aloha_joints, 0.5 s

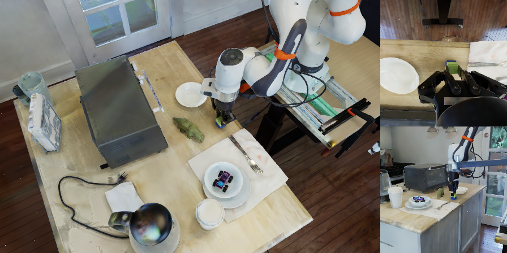R joints 12 10 -11 -149 5 159 -2, 440 3 41, 1 1 -100, 2 100 1, 31. Camera 898 475 1015, -29 -45 -85, -84 54 1
[0.205, 0.176, -0.188, -2.598, 0.091, 2.780, -0.030, 0.36]

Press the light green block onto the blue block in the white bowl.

[0.214, 0.063, -0.208, -2.606, 0.023, 2.671, 0.020, 0.00]
